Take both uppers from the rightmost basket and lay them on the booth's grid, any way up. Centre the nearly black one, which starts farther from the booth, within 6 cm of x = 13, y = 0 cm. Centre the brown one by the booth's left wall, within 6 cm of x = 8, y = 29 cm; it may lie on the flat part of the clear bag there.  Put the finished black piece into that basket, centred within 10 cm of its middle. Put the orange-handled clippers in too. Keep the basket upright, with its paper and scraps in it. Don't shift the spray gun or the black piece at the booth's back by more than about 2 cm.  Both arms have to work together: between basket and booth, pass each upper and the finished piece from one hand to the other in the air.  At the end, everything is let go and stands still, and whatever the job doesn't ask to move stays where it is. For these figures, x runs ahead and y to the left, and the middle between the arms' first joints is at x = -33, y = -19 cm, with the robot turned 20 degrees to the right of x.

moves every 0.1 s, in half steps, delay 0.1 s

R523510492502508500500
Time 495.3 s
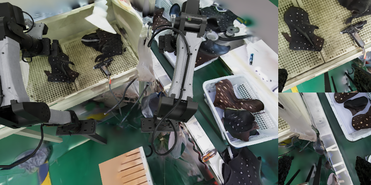C566 R533628361496589545600501505094 L396628354498590544600500505094

R547522483502514498500
R568528473504522498500
R574522472510522495500
R574518474514520495500
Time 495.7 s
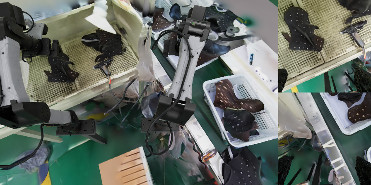C566 R541634358501591542600502494094 L396628354498590544600500505094

R547506487514510495500
R545506491514510497500
R551510491514512497500
R566520481514518497500
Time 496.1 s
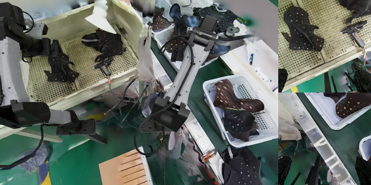C566 R551638353508590543598500483094 L396628354498590544600500505094

R549510489512510497500
R548508493514508495500
R554508493516510494500
R567520483514516495500
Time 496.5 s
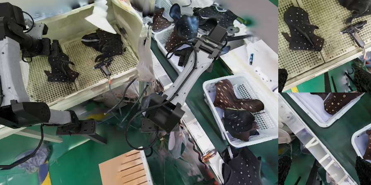C566 R561643349514589543596499471094 L396628354498590544600500505094

R549510491512512495500
R550506495514510495500
R558508492515512492500
R573520483514518495500
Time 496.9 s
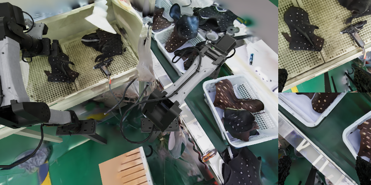C566 R570648345520588543592499461094 L396628354498590544600500505094

R553512491512510495500
R554510497511510493500
R562518498512512495500
R577530488510518495500
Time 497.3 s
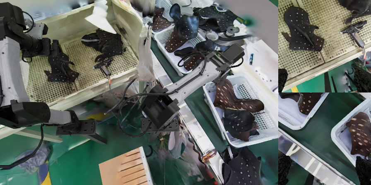C566 R580651341526586543587498451094 L396628354498590544600500505094

R562522494510512497500
R560518496510512495500
R566518493511514493500
R579528486512518495500
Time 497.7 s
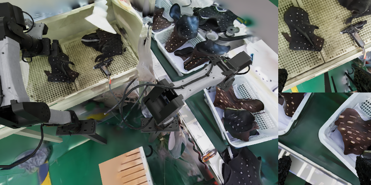C566 R589656337532586541581498442094 L396628354498590544600500505094

R561522492510514495500
R564518494510514495500
R567518491511516493500
R583528484512522495500
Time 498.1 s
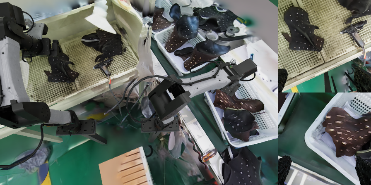C566 R598660334536585539576497435094 L396628354498590544600500505094

R563522488510518497500
R565520491512518495500
R571518489511522493500
R584528479512526495500
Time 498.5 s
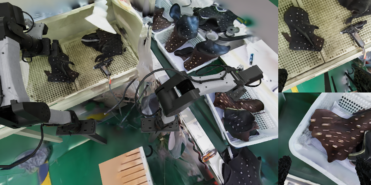C566 R609665330542583536569497427094 L396628354498590544600500505094

R567524483510522497500
R569520483510522495500
R577516482509524491500
R590522475507528491500
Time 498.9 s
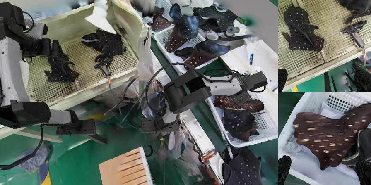C566 R618671327545583534561500420094 L396628354498590544600500505094

R576512480507524491500
R582504480507524489500
R587492481507524485500
R590494479507524485500
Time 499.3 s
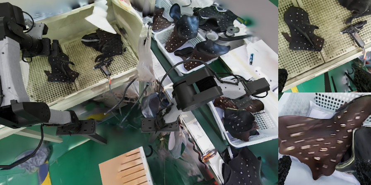C566 R626678324547583530552502415094 L396628354498590544600500505094

R580498478505524487500
R565494483505518487500
R559490486505516487500
R555488488505514489500
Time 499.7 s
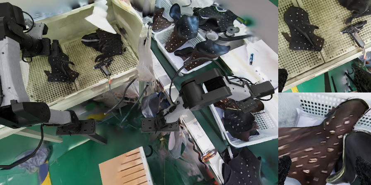C566 R634681321551582527544502410094 L396628354498590544600500505094

R553488489505514489500
R549488489503514490500
R545488489503512492500
R545488489503512492500
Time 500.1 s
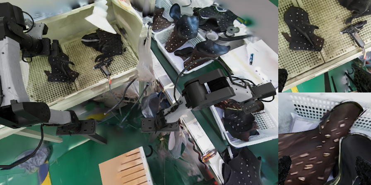C566 R637682320553581526541502409094 L396628354498590544600500505094

R545488489503512492500
R541490490503510492500
R535488490503508492500
R531484493501508492500
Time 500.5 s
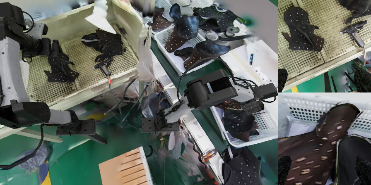C566 R640683319554581525538503408094 L396628354498590544600500505094

R528482495501506492500
R528484497501506492500
R526484497501506492500
R526484497501506492500
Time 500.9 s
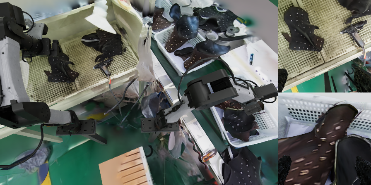C566 R641683318554580524537502407094 L396628354498590544600500505094

R522486498501504494500
R516492498
R508498497
hold
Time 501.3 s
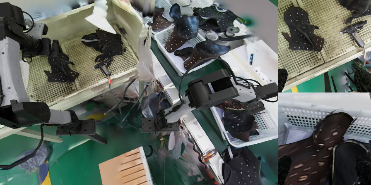C566 R644681318557579523536502407094 L396628354498590544600500505094

hold
hold
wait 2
R520510500500504504500
R540518498501506508500
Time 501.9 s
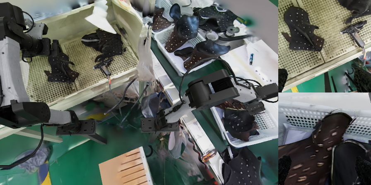C566 R644681318557579523535502406094 L396628354498590544600500505094

R560530496499512514500
R562540494498514522500
R537538492498512524500
R527544493498512524500
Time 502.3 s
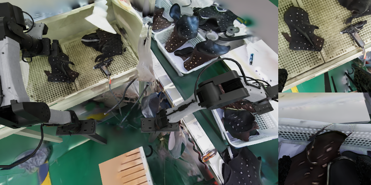C566 R658683318558579521531503405094 L396628354498590544600500505094

R523552492497512526500
R524554496496510524500
R512558497498506522500
R496560496498504520500
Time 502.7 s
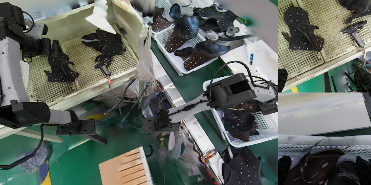C566 R667688318554582518526505403094 L396628354498590544600500505094

R496556500498502516500
R500554502497502514500
R502554504497502512500
R496540504499500510500
